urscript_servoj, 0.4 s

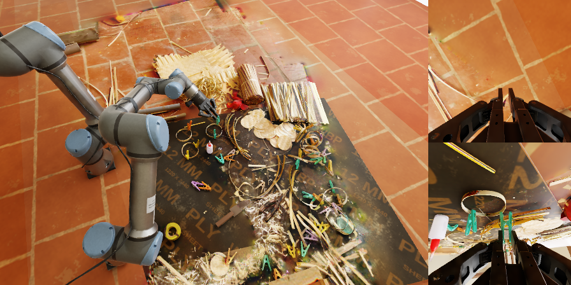R joints -34 -138 -65 -90 45 -54, 659 168 83, 44 -63 -64, 85 51 8, 17. L joints 30 -105 -80 -85 90 -121, -183 812 278, 0 0 -100, -86 50 0, 12. Camera 311 -507 1051, 23 47 -85, 89 -45 0
servoj([-0.5985, -2.4090, -1.1391, -1.5679, 0.7777, -0.9432]) # right
rq_move(206) # right
servoj([0.5213, -1.8308, -1.3970, -1.4908, 1.5771, -2.1086]) # left
rq_move(220) # left

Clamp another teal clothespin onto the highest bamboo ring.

servoj([-0.5968, -2.4299, -1.1453, -1.5414, 0.7778, -0.9409]) # right
rq_move(254) # right
rq_move(222) # left
